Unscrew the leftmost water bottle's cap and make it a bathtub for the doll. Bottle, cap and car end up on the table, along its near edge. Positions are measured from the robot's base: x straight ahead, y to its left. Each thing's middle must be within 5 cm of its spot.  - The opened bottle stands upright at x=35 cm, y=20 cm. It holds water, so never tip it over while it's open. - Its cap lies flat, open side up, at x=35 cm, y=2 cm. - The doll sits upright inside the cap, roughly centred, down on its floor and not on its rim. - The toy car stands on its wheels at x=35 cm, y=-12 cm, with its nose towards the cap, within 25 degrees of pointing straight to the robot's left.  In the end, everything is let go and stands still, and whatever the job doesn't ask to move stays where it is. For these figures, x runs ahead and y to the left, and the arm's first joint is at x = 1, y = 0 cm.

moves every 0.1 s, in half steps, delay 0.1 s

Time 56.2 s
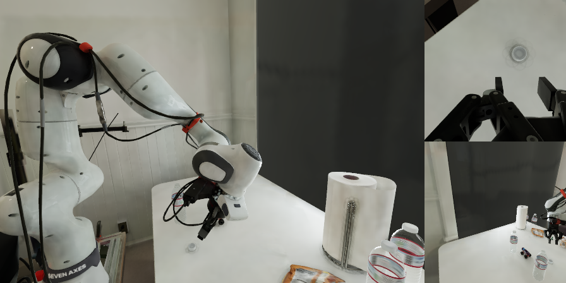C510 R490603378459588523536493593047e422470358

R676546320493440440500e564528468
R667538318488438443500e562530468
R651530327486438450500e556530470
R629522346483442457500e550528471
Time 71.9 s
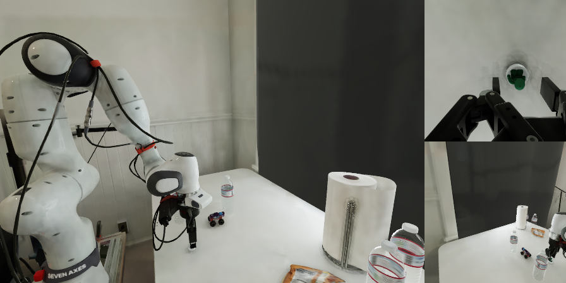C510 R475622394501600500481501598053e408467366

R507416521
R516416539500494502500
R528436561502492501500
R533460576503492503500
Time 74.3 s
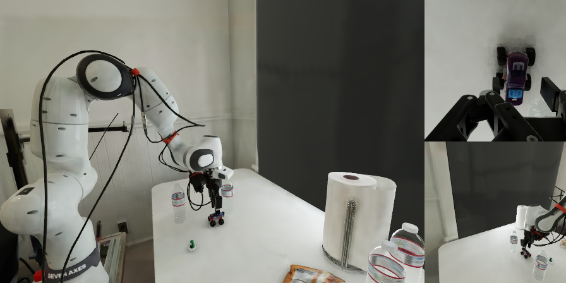C510 R498614429501600501473499596053e427474372

hold
hold
hold
R502516500497502503500e516508506
R506546500e538522511
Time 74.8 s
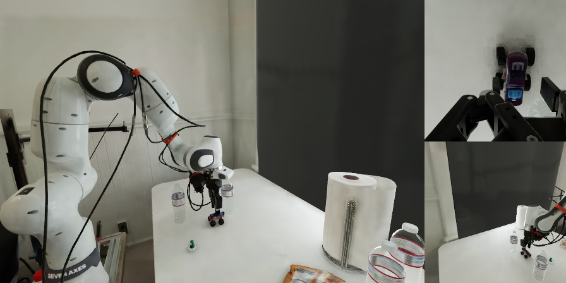C510 R499614430501600501473499596053e429474372

R506558500497504503500e547528513
R505550503e540524511
R505532505
R506514507
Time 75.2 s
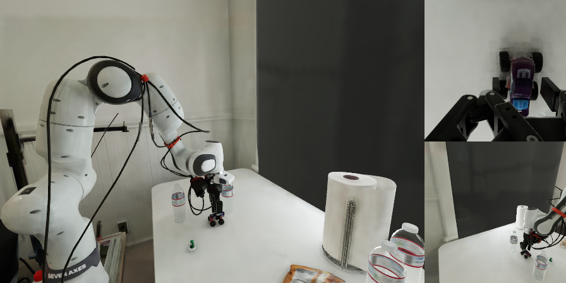C510 R499621429499600499474501596053e432476373

R507502504
R505498505
R505498503
hold
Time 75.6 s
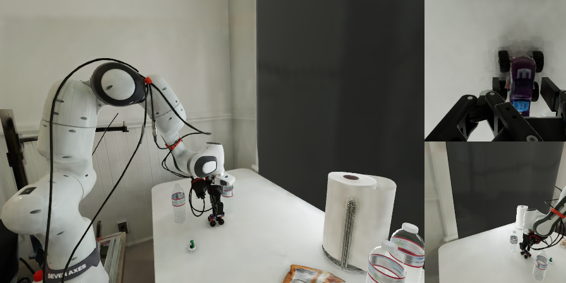C510 R499622430499600499474501597053e434477374

hold
hold
hold
hold
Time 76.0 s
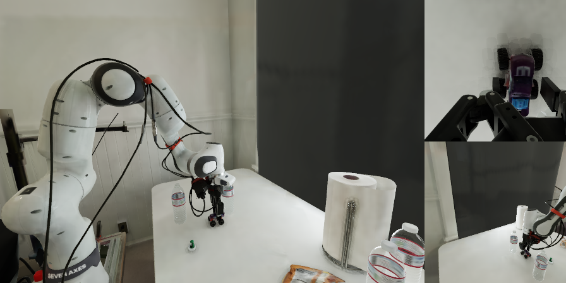C510 R500622430500600499474500597053e434477374

hold
R498500499500500500460
R498500499500500500460
R498500499500500500460
R498500499500500500461
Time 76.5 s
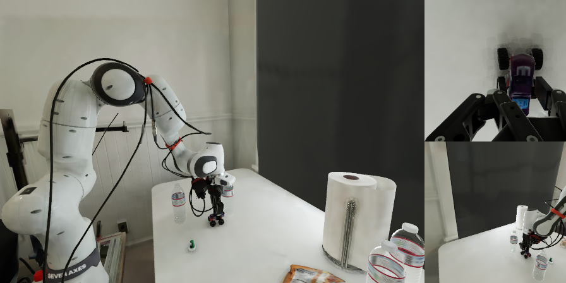C510 R500622430500600500474500597030e434477374

R498500499500500500471
R498498499500500500476
R498488499500500500476
R498478499500500500476
R495458489500506500490
R492440477500514500490
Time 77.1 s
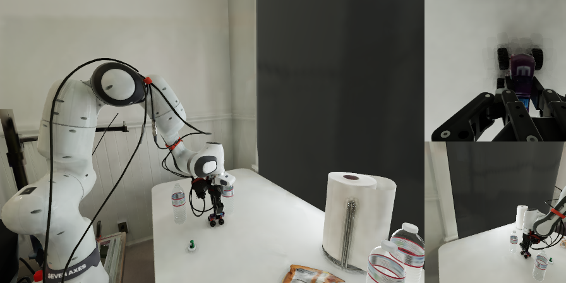C510 R500621430500600500474500597024e433477373

R484436452500528500490
R474440428499540502490
R467448409499550504490
R463456400499554504490
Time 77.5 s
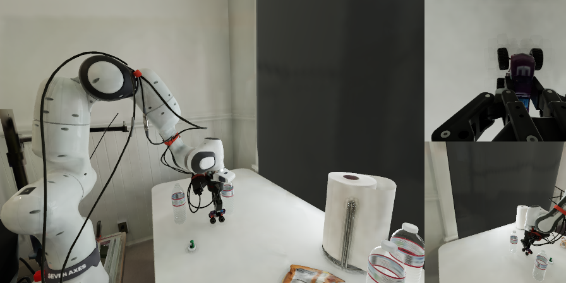C510 R500615425502600500487500599024e428474372

R462458398499556504490
R463460400499556504490
R461460402499556504490
R462460404499558504490
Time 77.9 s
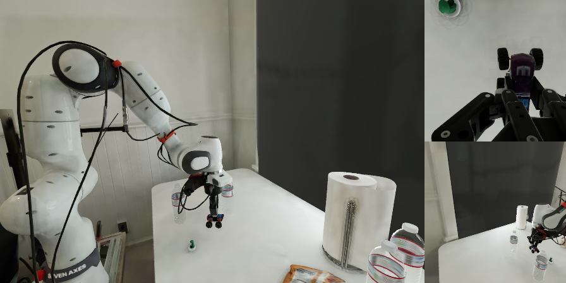C510 R498612412501600500514500599024e419470368

R462464404499558504490
R462468406500558502490
R462482406500556502490
R462492406501556504490
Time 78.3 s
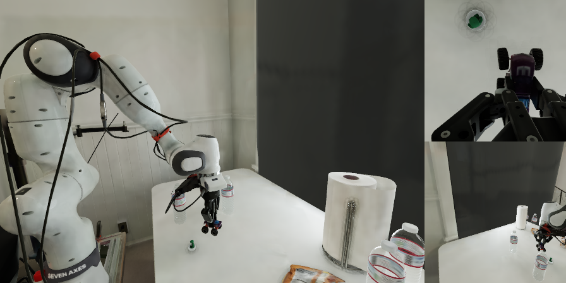C510 R494608396501600499545500589024e410467365

R465502408501556504490
R470508411502558501490
R472510412502558500490
R474512414504558499490
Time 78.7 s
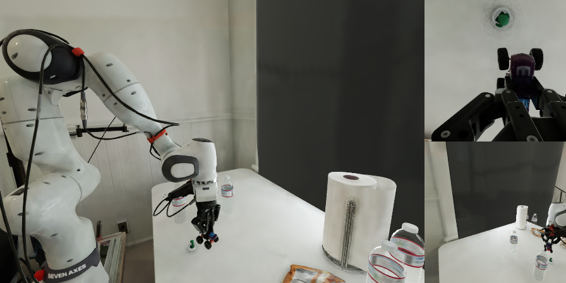C510 R490611382499600498568502573024e406466363

R474512414504558499490
R476510413504558499490
R478514421501552498490
R482518428501548498490
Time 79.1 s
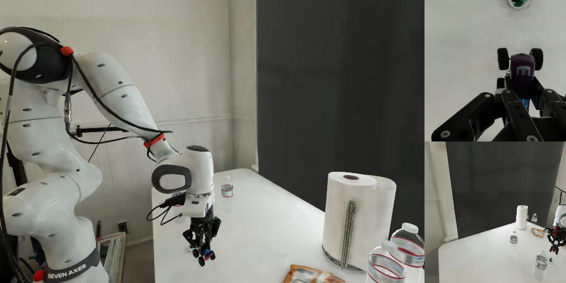C510 R487614369499600499586501551024e406466361

R486526450501536498490
R490536467502524500490
R496538483502514500490
R500540490500506502490
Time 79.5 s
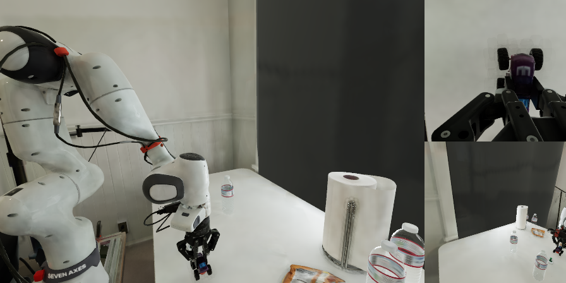C510 R485617364500600499592500539024e407466360

R502530493
R504520493
R506510492
R508504492
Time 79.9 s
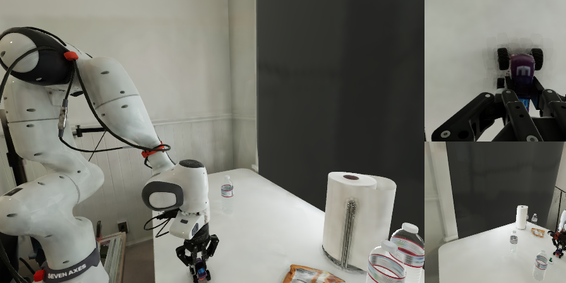C510 R484622364500600500593500537024e411467360

R508502492500502500521
R508500492500502500521
R509500494500500500521
R508500498500500500513
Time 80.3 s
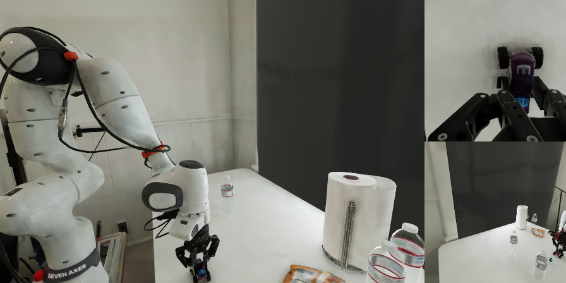C510 R484622362500600500593500536042e412467360

R504492501
R503482503
R499456504
R497428503
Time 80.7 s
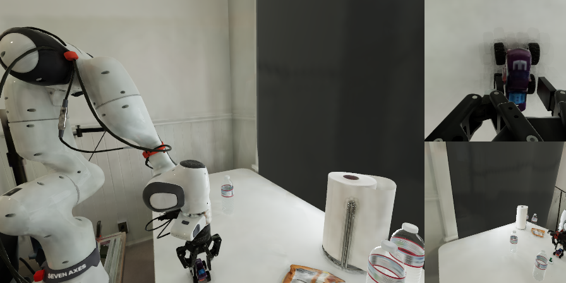C510 R486621362501600500593499536045e411467360

R492402502
R489382505
R483394508
R481412513
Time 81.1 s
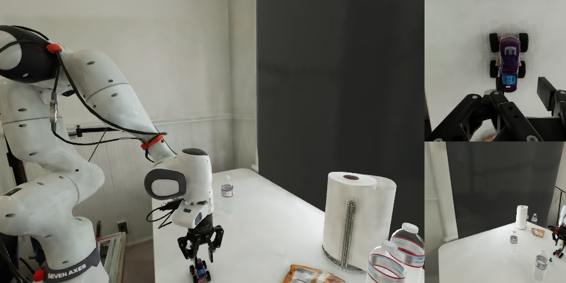C510 R488611361501600498594500535045e403466361

R479444515505496503500
R478468518507496502500
R480484519507496504500
R480490519507496504500
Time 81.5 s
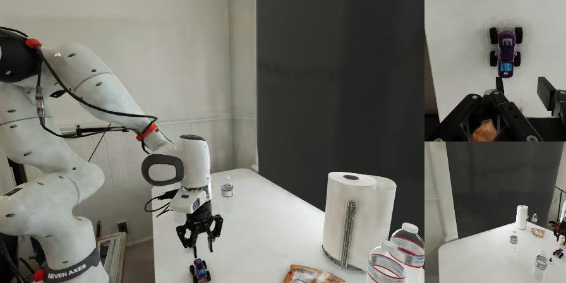C510 R488603360502600497594500535045e393465362

R480492517507496504500
R480492519507496504500
R485490514505496503500
R490492509
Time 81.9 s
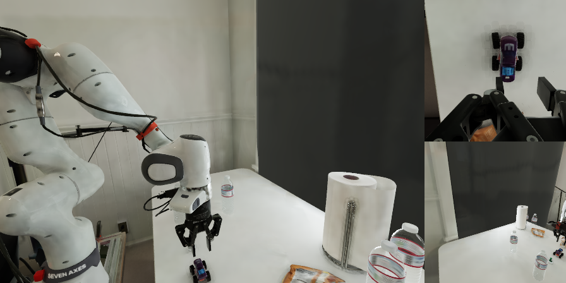C510 R486603362500600499593501536045e392465362

R492494502
R496498499
R495502497
R497502497
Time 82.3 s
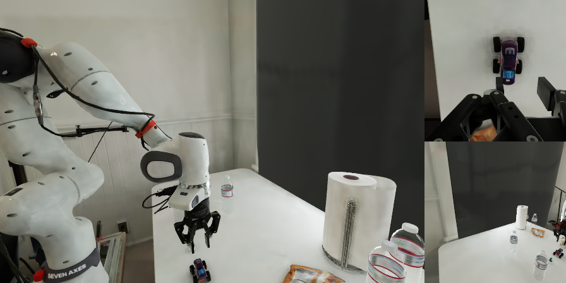C510 R485602363500600500593500537045e390465362

hold
hold
hold
hold
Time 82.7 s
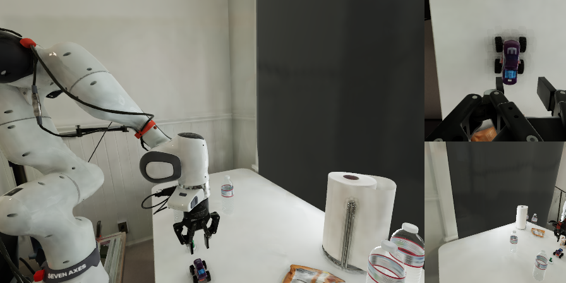C510 R485602363499600500593501537045e390465362

hold
hold
hold
hold
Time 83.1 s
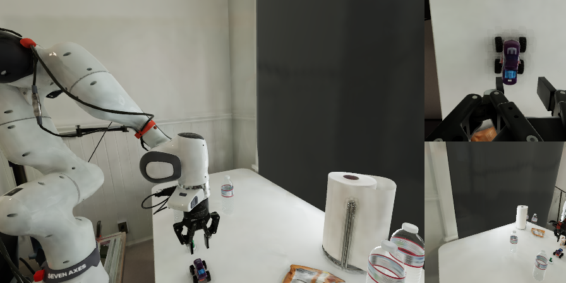C510 R485602363499600500593501537045e390465362

hold
hold
hold
hold
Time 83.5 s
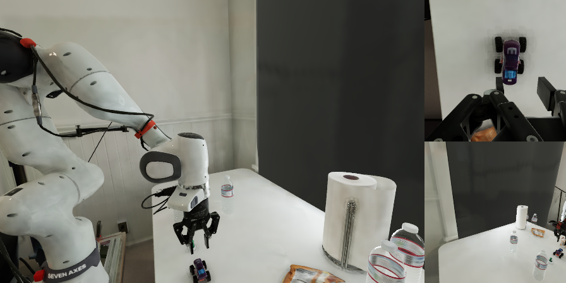C510 R485602363499600500593501537045e390465362

hold
hold
hold
hold
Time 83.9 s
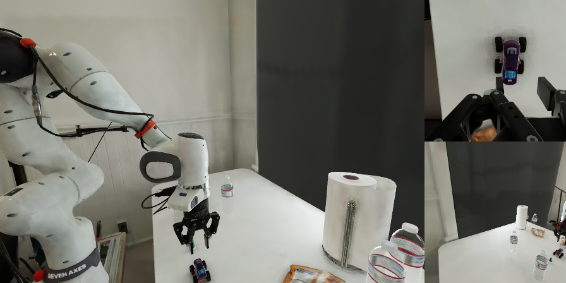C510 R485602363499600500593501537045e390465362

done
